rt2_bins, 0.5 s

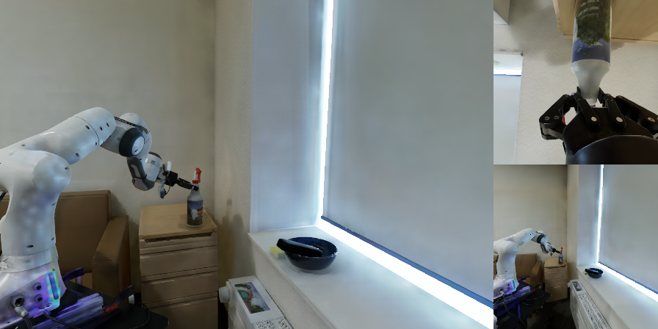R 859 119 205, 67 -62 -41, 68 74 0, 43. Camera -391 -813 538, 89 45 -13, 45 -89 1

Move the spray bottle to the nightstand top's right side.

0 128 128 129 128 128 128 245
